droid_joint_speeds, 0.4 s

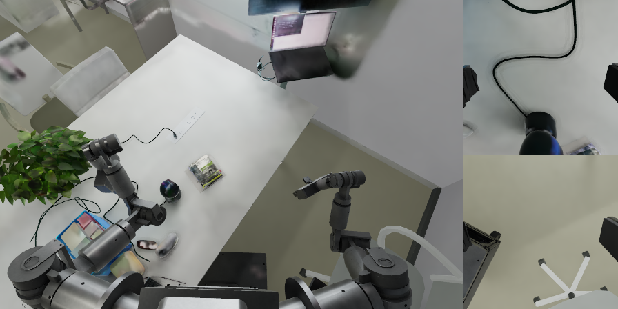R joints 123 -67 -80 -103 20 128 -19, 461 -399 94, 20 15 -97, 50 -87 -4, 96. L joints 31 100 -107 -95 53 144 -64, 444 484 187, -1 2 -100, 100 4 -1, 96. Camera 38 -46 1321, 44 1 -90, 3 -100 1

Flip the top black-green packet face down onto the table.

[0.00, -0.17, -0.46, 0.00, 0.15, -0.65, -0.49, 0.00, -0.30, 0.37, -0.12, 0.69, -0.04, -0.34, -0.63, 0.00]
